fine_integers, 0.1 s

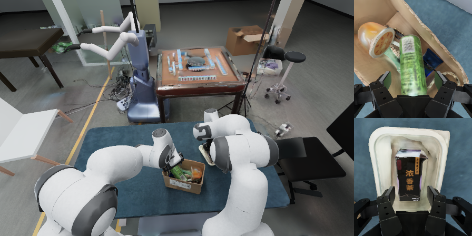R 528 -289 79, -23 -10 -97, 37 -93 1, 54. L 376 -25 156, -6 -18 -98, -51 85 -13, 72. Camera -89 -46 1090, 68 -1 -73, -5 -100 -3
52818,-28936,7933,30067,5817,-3878,5368,37623,-2452,15605,7882,-29236,2406,7220

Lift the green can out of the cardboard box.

51996,-28610,10390,30687,4759,-4443,8455,37529,-3280,12099,7868,-29267,2448,7200
